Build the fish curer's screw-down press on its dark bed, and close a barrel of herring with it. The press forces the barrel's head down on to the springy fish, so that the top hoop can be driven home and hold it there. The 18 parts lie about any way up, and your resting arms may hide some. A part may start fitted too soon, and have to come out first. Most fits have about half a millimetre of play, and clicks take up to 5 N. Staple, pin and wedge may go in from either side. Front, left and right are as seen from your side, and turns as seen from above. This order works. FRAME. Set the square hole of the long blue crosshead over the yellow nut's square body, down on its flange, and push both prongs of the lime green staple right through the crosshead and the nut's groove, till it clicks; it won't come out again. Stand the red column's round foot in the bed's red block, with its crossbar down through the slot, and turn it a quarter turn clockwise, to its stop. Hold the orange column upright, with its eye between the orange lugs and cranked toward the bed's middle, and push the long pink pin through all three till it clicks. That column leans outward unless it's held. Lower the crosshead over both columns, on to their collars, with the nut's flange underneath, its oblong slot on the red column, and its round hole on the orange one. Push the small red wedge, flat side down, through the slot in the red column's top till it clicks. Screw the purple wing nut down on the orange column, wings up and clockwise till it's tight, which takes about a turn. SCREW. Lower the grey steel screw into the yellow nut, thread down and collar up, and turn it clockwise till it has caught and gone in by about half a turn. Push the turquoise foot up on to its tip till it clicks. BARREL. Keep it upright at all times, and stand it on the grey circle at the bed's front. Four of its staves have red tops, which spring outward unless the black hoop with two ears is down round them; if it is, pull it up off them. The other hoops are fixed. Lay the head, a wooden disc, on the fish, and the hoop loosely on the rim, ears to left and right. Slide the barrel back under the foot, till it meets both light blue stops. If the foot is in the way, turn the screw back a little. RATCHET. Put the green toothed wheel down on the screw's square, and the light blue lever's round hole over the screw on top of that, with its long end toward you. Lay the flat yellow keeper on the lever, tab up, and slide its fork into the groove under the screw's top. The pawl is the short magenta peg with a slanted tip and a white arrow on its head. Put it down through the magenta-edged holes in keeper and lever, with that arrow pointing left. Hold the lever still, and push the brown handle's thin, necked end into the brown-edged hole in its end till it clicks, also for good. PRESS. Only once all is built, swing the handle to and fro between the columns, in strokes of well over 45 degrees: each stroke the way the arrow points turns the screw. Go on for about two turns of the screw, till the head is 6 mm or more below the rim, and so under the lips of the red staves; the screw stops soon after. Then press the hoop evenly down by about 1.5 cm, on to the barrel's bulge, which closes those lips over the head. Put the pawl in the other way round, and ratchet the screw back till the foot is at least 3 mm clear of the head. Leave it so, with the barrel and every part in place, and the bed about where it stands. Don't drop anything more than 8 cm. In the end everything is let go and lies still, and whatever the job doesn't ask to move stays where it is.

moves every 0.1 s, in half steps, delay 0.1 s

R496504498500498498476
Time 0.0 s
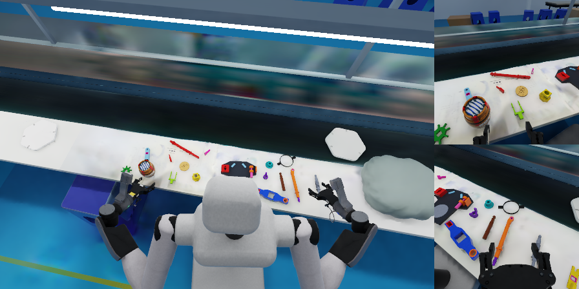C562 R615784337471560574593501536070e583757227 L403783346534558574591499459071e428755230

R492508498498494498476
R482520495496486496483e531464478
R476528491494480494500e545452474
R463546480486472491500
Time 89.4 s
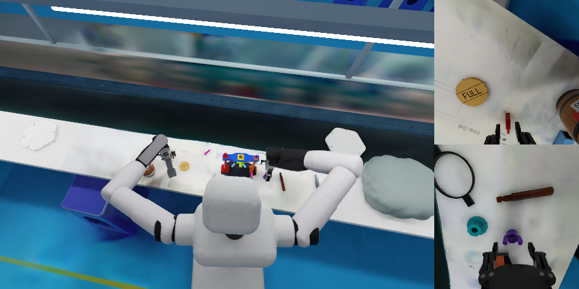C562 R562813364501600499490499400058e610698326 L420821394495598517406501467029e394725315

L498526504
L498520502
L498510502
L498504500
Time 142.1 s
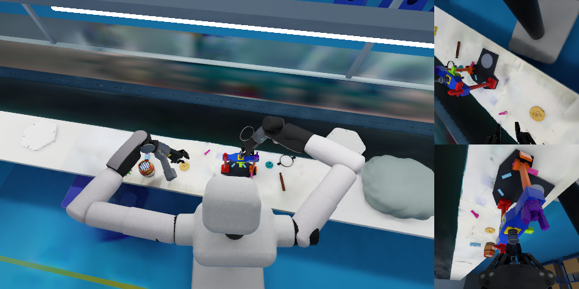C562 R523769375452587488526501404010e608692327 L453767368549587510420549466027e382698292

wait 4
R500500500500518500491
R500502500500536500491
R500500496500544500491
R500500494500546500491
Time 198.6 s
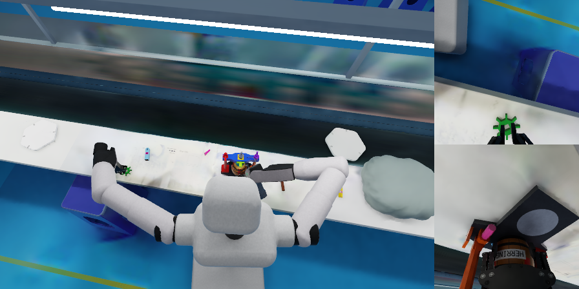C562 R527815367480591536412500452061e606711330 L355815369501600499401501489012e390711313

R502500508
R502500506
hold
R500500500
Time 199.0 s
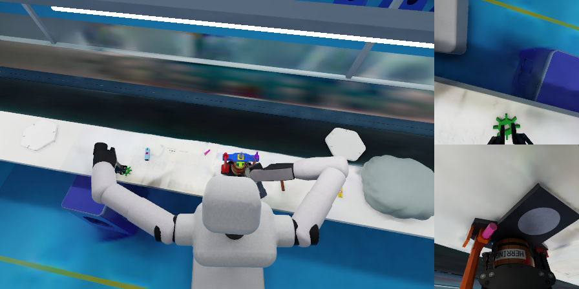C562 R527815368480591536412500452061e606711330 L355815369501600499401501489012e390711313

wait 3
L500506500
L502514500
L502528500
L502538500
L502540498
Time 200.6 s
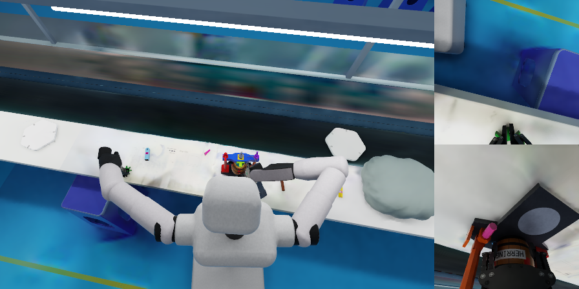C562 R527815368480591536412500452061e606711330 L355826369500600500401500489005e394718317

hold
hold
hold
hold
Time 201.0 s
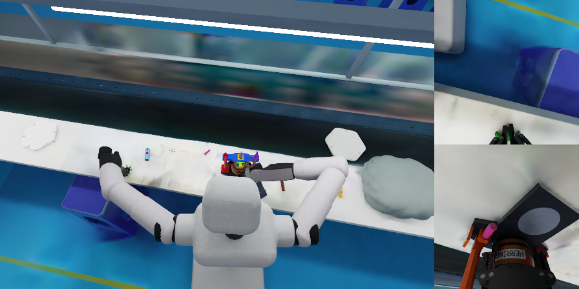C562 R527815368480591536412500452061e607711330 L355825369500600500401500489004e394718317

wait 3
R504496494 L500492498
R507494486 L500482500
R522484461 L502460504
R535478440 L506442506
R575478446492506500466 L539434518508502494497
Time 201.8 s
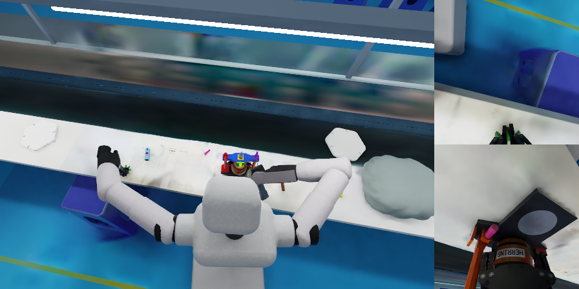C562 R530813364480591537412500452061e610709326 L355821369500600498401500489004e391714314

R608480462486514501466 L570436530513502489497
R629482481486520501476e584488384 L600438543517504483497
R632484487486520501493e574498376 L615438546519504481497
R632494495486522501500 L619438546519504483497
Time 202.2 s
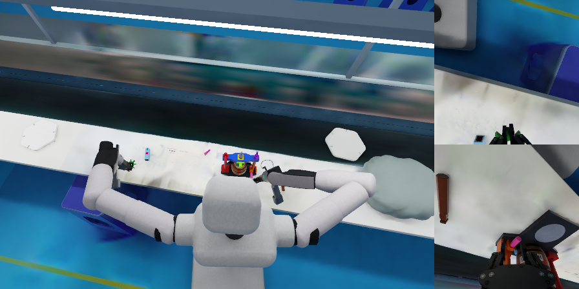C562 R551809357483594531409497460028e624706309 L369809374507600506401508491004e386707306

R634502505486524501500 L616438544517504483497
R633512517488522501500 L616438544517506483497
R633520523488522499500 L616440542517506483497
R633524519486522497500 L618442538515506483497
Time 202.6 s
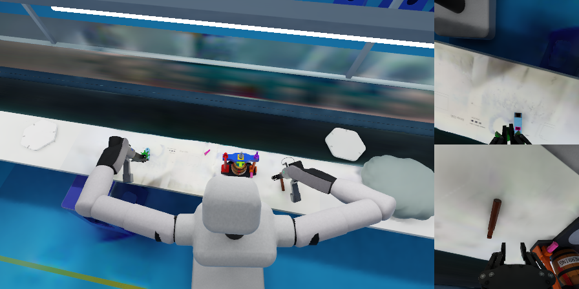C562 R577810359486596524404493474027e631706293 L392798382519597517402520494004e384704299

R631522513486522499500 L618442536513504485497
R632518495488522499500e508512466 L620444528511504487497
R633514481488522497500e508514460 L621444522509506488497
R628514455486522497500 L623446514505508488497
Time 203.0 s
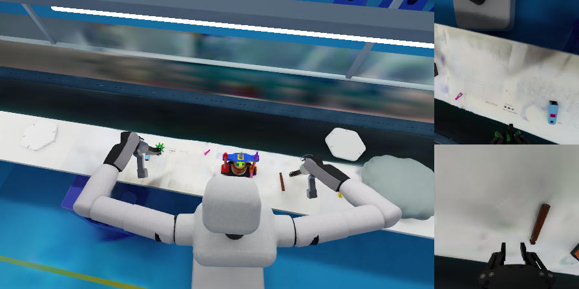C562 R603813362491598518401493488027e633706287 L416787387529593524405530498004e383703299

R623508444486522497500 L625448510503508488497
R621504440488522499500 L626450506503508490497
R621500444490522499500 L626452502501508490497
R621500442488522497500 L626452500502508492497e514500535
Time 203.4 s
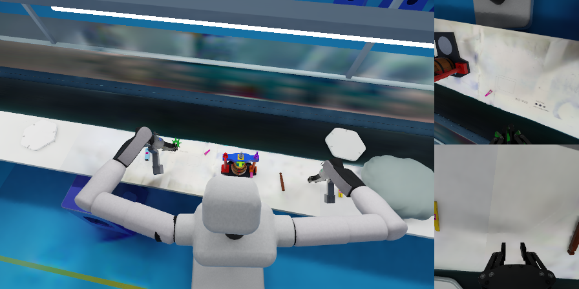C562 R631814351496599511400495504027e634707278 L444776388539589523408539503004e386701304

R619500442488522497500 L624452498500506494497e518502541
R609500446490520497500 L628456489498506498497
R604500449490518499500 L627460483496506504497
R580500458492516498500 L627460475495508510497
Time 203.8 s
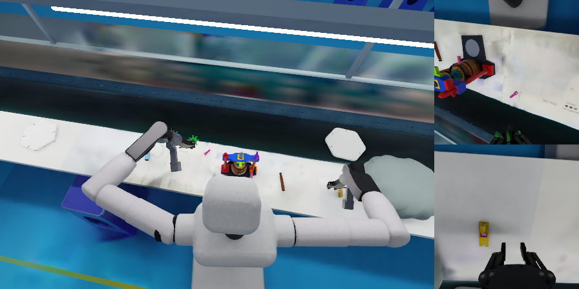C562 R653814341499600504402498517027e634707274 L468768386540590520408540504004e391699314

R566502463492514498500 L625464470495508516497
R539504474494508500500 L624466462493506524497e579468588
R525504481494504500500 L624468458491506528497e601458591
R507502490 L630468455489508527497
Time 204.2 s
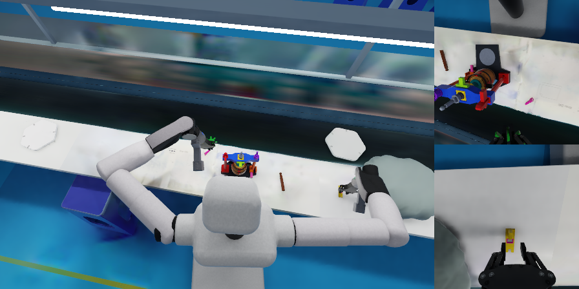C562 R663813337501600501403500523027e634707275 L488763380528595513404528504004e403693327

R500502492 L622468460491506528497
R496504492 L622468460491506528497
R496504494 L624468460491506528497e674422535
R496504494 L595492473495504520497e641436513
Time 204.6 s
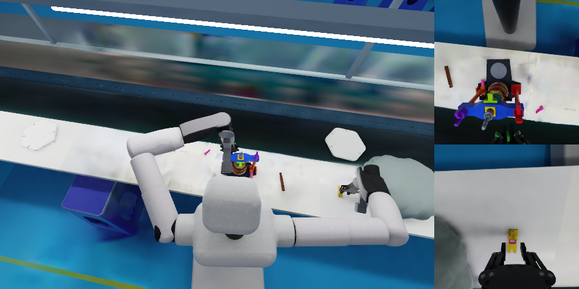C562 R664813336501600501403501524027e634707276 L513757369509600503401509506004e429683341

R496502494 L556514493501502516497
R496502496 L524526499498498508497
R496502498 L510524499
L502512502e512480491
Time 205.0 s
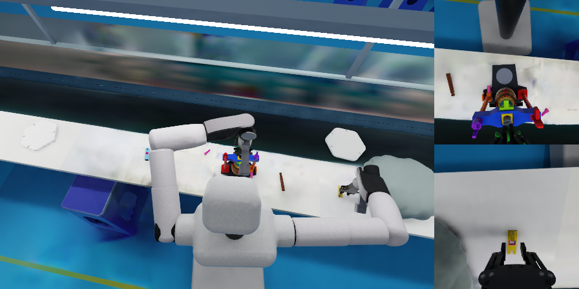C562 R664814336500600500403500524027e634707276 L523760367500600501400499508004e447677343

L502504502e511476489
L498496506
hold
L504498502
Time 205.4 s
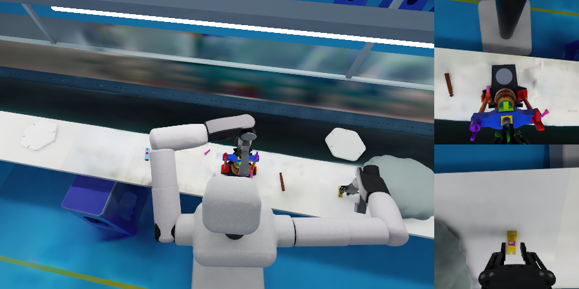C562 R663814336500600500403500524027e634707276 L523761367499600501400499507004e448675342

hold
hold
hold
hold
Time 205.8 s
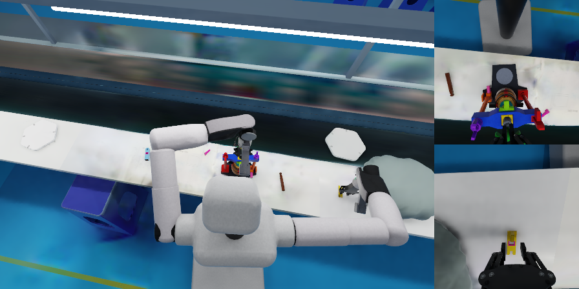C562 R663814336500600500403500524027e634707276 L523761367500600501400499507005e449675342

L500506500
L498512500
L496530500e510486493
L496544498e516488495
L492538500
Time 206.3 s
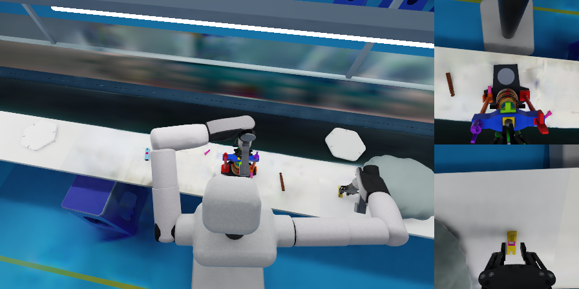C562 R663814336500600500403500524027e634707276 L524764367501600501400501507005e450674342

L496528500
L498516498
L498508498e504494498
Le504492496
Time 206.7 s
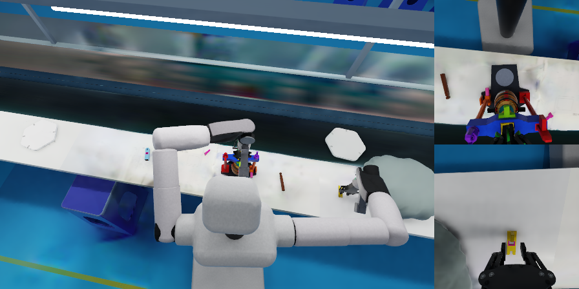C562 R663814336500600500403500524027e634707276 L523769367500600501400500507005e451674342

hold
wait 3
L500504498
L500508500
L500508500
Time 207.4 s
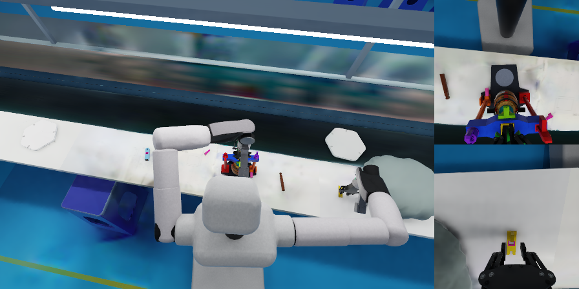C562 R663814336500600500403500524027e634707276 L523769367500600501400500507005e452673342

L500508500
L500508502e508490496
L500510502e510490495
L498508502
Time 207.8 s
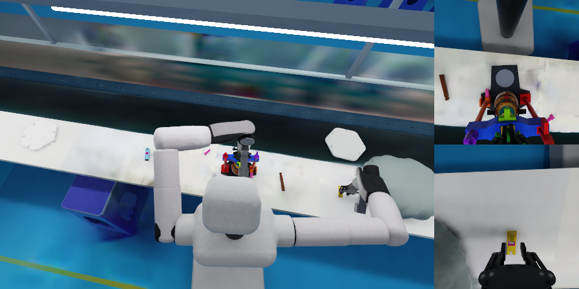C562 R663814336500600500403500524027e634707276 L523771367500600501400500507005e453673342

L500508502
L500506502
L500504502
hold
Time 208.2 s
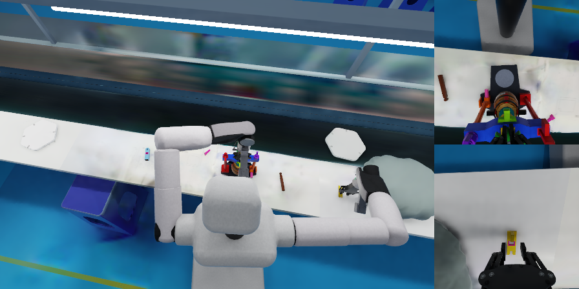C562 R663814336500600500403500524027e634707276 L523772367500600501400500507005e453673341

hold
L500500500
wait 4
L500498500
L500498500500500500514
L500498500500500500507
L500498500500500500505
hold
hold
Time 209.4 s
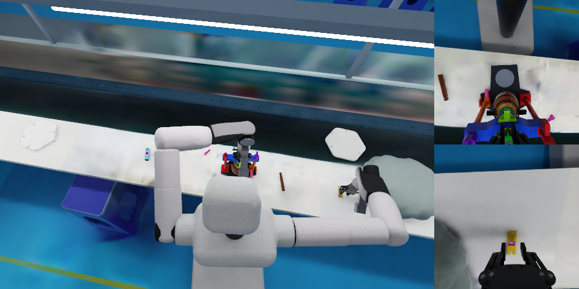C562 R663814336500600500403500524027e634707276 L523772367500600501400500507012e453673341

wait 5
L498492500
L498482500
L498456500
L498436498
L454458496509500484530
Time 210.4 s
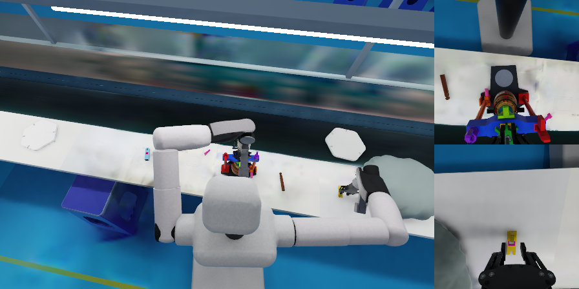C562 R663814336500600500403500524027e634707276 L522764366499600501400499507012e446670339

L410490493517500471530
L375514482516498467521
L377522476516496465505
L375528476514496467500
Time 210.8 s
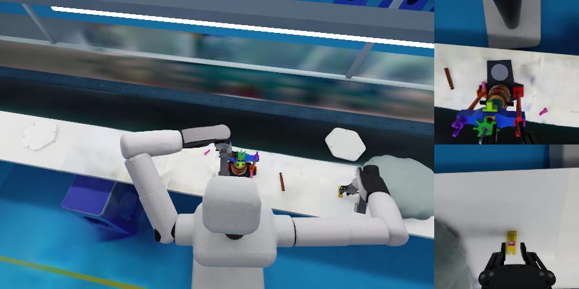C562 R663814336500600500403500524027e634707276 L505764366519597513402518509041e423669331

L377530478514496467500e316608383
L377532484513496473500e339630368
L381536486509494476500
L384538500507492484500
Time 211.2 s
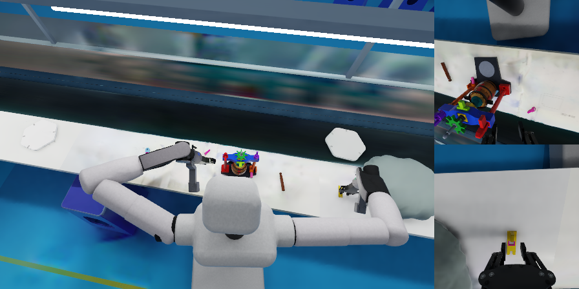C562 R663814336500600500403500524027e634707276 L480770364537590525407535512042e391687309

L380542508506490492500
L381544520506492500500e473566409
L381546524504492504500e484550431
L381550526502490506500
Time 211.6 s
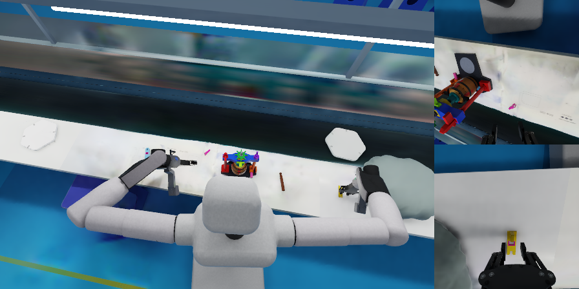C562 R663814336500600500403500524027e634707276 L454778367539587532408537511042e381702287

L381550528502490508500
L384550534501492510500
L384552538497492512500
L388556544493492514500
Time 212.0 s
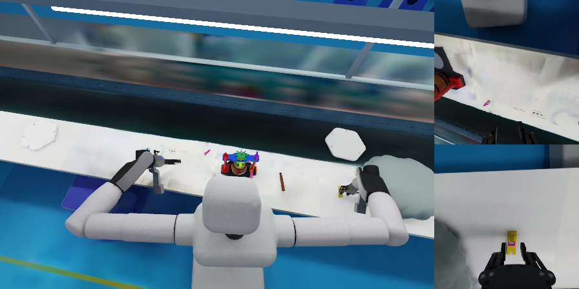C562 R663814336500600500403500524027e634707276 L431788374531589535405530507042e380704285

L390556548491494516500
L395558553489494519500
L395558557487494521500
L397558557485494521500
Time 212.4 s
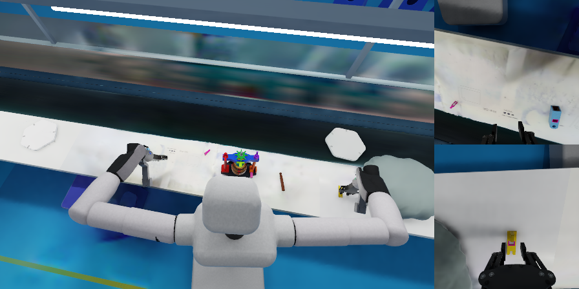C562 R663814336500600500403500524027e634707276 L413797384520593531402521502042e382703295

L397558557485494521500
L405556553487494519500e541524588
L412552547487494519500e546534582
L432544538489494515500
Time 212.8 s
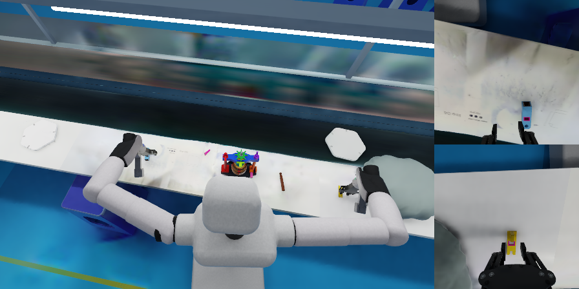C562 R663814336500600500403500524027e634707276 L393807395507597522400508496042e390703312

L446534531493498512500
L461524518494498508500
L472516509496498506500
L488508505
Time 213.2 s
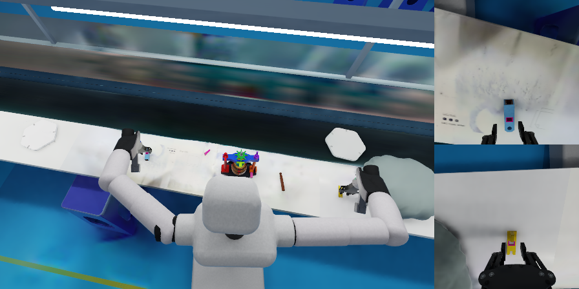C562 R663814336500600500403500524027e634707276 L384813401499598518400500494042e397708323

L494504500
L498502498
L498502496
L498502498
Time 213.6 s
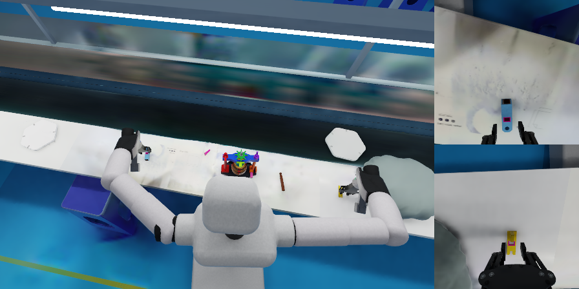C562 R663814336500600500403500524027e634707276 L383813401499598518400500494042e398709324

hold
hold
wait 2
L500508500
L500514500
